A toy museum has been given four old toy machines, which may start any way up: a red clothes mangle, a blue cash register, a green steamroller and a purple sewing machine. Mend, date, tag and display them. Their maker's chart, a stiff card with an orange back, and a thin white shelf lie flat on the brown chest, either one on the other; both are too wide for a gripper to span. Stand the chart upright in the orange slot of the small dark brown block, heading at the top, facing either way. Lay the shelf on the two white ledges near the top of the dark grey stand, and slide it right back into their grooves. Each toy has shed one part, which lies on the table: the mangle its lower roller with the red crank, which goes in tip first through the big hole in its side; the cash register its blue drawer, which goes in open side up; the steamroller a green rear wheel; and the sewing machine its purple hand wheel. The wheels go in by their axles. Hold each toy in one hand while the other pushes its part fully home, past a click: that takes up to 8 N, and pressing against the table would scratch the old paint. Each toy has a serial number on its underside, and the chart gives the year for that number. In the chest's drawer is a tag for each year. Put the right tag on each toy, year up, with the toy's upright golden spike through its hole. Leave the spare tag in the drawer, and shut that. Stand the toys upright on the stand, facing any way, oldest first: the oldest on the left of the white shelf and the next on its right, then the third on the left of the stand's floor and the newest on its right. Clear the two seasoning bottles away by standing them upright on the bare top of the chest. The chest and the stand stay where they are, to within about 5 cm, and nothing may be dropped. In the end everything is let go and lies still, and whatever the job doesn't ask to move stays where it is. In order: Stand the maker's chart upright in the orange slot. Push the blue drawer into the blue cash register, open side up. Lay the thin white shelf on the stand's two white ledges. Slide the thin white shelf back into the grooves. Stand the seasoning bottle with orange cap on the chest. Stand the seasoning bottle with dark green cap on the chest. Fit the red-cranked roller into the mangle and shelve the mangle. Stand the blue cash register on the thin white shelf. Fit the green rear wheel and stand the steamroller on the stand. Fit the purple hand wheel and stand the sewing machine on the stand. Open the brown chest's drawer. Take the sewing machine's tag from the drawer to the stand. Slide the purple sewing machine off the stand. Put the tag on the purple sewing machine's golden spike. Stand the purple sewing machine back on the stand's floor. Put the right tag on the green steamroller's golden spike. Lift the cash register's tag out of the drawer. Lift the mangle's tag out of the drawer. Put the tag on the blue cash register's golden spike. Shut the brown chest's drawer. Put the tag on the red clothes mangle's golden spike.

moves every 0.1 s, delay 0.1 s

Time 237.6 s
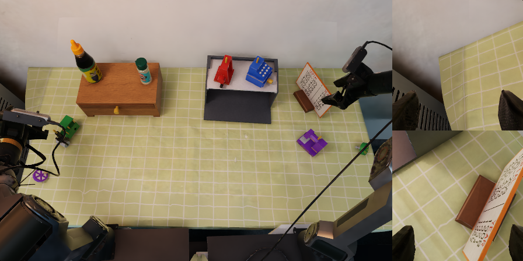C566 R605677359464586536563494577069 L380666339480543588587550496057

R535517481495503493500 L503541499497515486500
R536518480495503493500 L506541496498515485500
R536517480495502493500 L509539493499515484500
R536516480496502493500 L511538490499515483500
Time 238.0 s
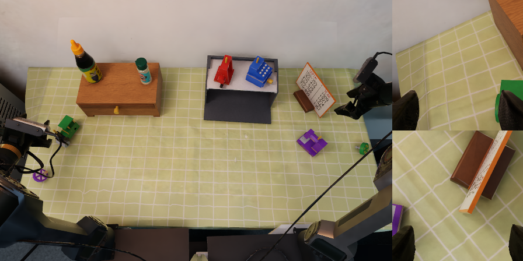C566 R616683352471590532565495576069 L381680340502549587591535478057

R534516478495502493500 L513535490499513481500
R534516477495502493500 L515533491499512480500
R533516475495502493500 L513525501496507483500
R533515474495501493500 L511518510493504487500
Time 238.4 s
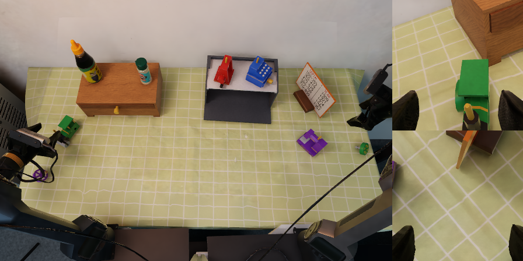C566 R627688344477594526566495575069 L384693337525548584592516464057

R532515473494501494500 L506509509495501492500
R531514473494501494500 L504504506497500496500
R530515472494501494500 L501503501
R527514472494501495500 L500502500
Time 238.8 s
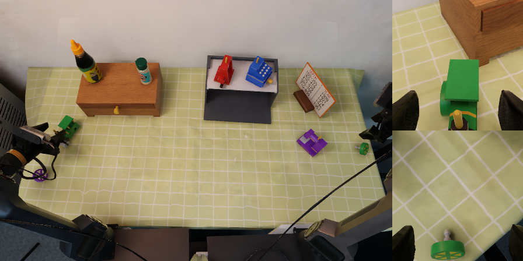C566 R636692335483597520567496574069 L387695339531549581592507461057

R520511480496501496500 L500502499
R516511484496500498500 L500502499
R513511486495500499500
R512511486495500499500
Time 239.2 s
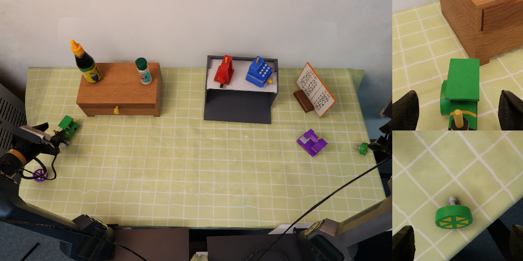C566 R642696328486598515568499574069 L386696339531550581592506461057

R511509489496500499500
R508505493
R505506497498500500500
R502507499498500501500
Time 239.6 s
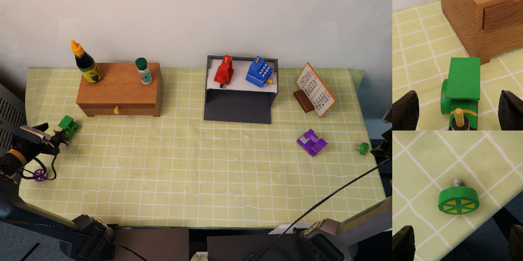C566 R645699324486599511568501573069 L386696339530550581592506462057

R501509500497500502500
R501508500497500502500
R500507501497500502500
R500506501497500502500
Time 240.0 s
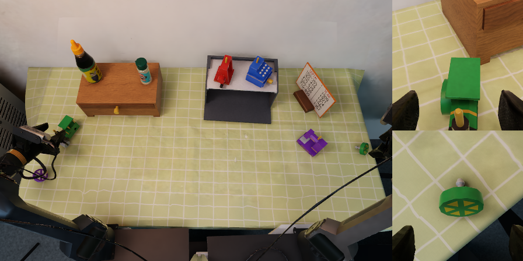C566 R645702324484598508568505574069 L386696339530550581592506462057

R500503501
hold
hold
R500498502
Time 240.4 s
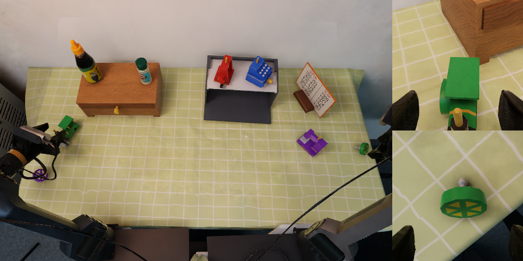C566 R645703323482598506568508573069 L386696339531550581592506462057

R500498502
R500499502
hold
hold
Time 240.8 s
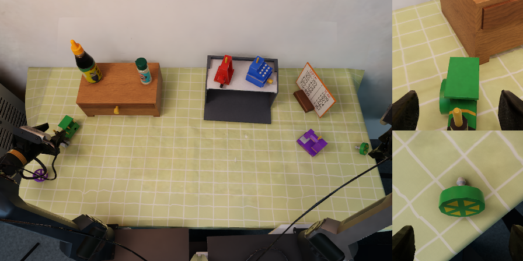C566 R645703324483598506568508573069 L386696339531550581592506462057

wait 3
R498508501 L503505506
R497515502500499500500 L506509511
R497518503 L506511512
R498519502 L504510511
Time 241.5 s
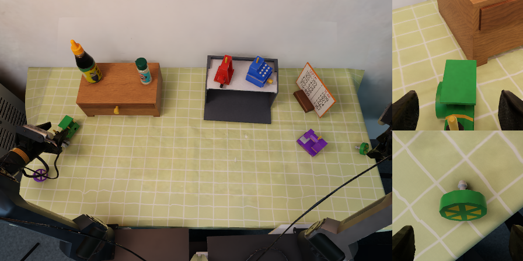C566 R644705324482598505567509573069 L388697341531550581592505461057

R498516502 L502508510
R498514501 L501506509
R498512501 L501506508
R499510501 L500505507501500500500
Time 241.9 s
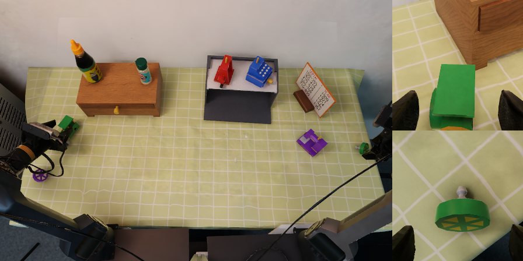C566 R644710324482598505567509573069 L390700344531550580592505461057

R499510502 L499504507
R499511502 L499504508
R498510501 L498503508
R498507501 L496501507
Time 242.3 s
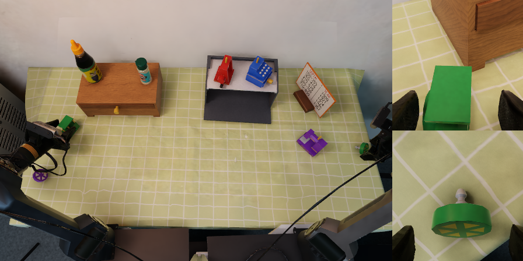C566 R644712324483598504567509573069 L391701345532550580592504460057

R499505501 L495500505
R499503501501499500460 L494499504501499502460
R499503501501499500460 L495499504501499501460
R499503501501499500460 L495499504501500501460
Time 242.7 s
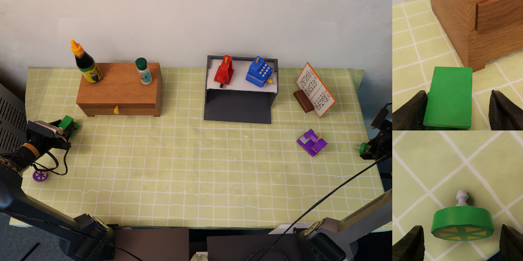C566 R643713324483598504567509574049 L391702346532550580592504460037

R499502501501500500460 L496499503501500501470
R499502501501500500460 L497499502501500501470
R499502501501500500460 L498499501501500501470
R498502500
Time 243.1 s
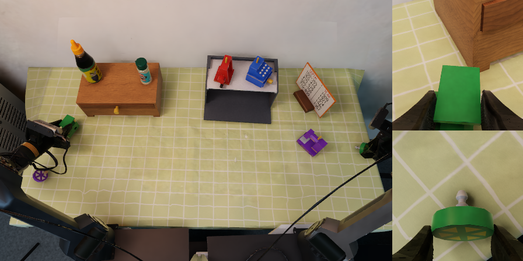C566 R643713324483598504566508574042 L391702347532550580592505461031

R498502500
R498502500
hold
hold
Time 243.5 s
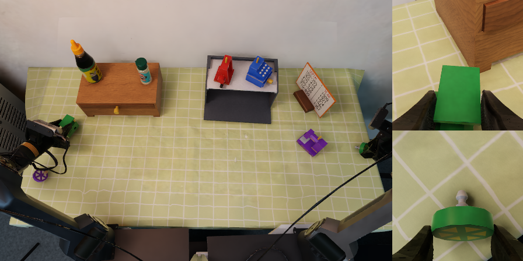C566 R643713324483598505566508574042 L390702347531550581592506461031

hold
R499502500
hold
R499489500 L500486500
R499475499 L501473500
R500467497499499493490 L497463508502497503490
R502459495499498485490 L494458516504494507490
R505461494500497478490 L491460523507491510490
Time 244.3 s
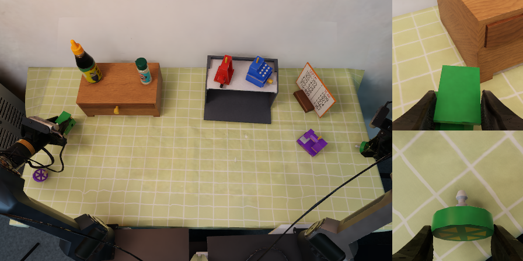C566 R642709324484599505566507575042 L389695348529550582592508462031

R507468493500496475490 L489461528508488512490
R509472495502495474490 L487461528509485513490
R509471498504494474490 L487460527509484514490
R507470500506492475490 L490458524509482513490
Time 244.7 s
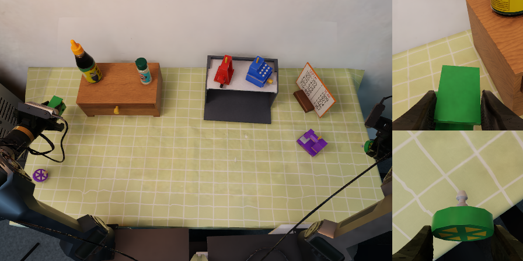C566 R641701322507600503562493578042 L386684357512546588594522476031

R505468503508491475490 L493457520508481511490
R502467505510490476490 L499457513506479508490
R499466507511489477490 L504457508505477505490
R495466509513488479490 L516465499501479499490
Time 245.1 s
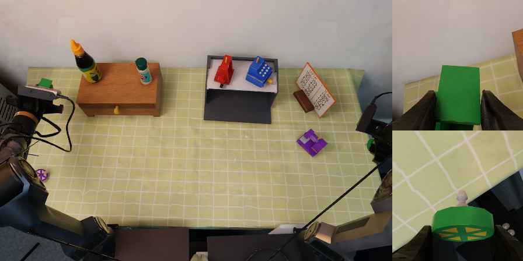C566 R640694321530595512549474583042 L384672364487539591593536498031

R492466511514487480490 L526472493498481494490
R487467512514486482490 L535483488496487489490
R484468513515485483490 L540492485495491487490
R479469512515483485490 L542496483494495486490
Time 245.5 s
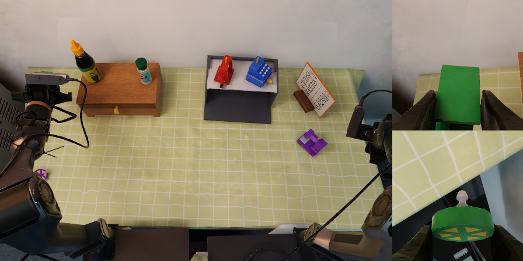C566 R635687324544585528529457585042 L392664363472542586594531515031

R475470512516482487490 L543499482494496486490
R469473511516481490490 L541499480494497486490
R465475511516481491490 L541499478494497487490
R462478510515480493490 L539500475494497487490
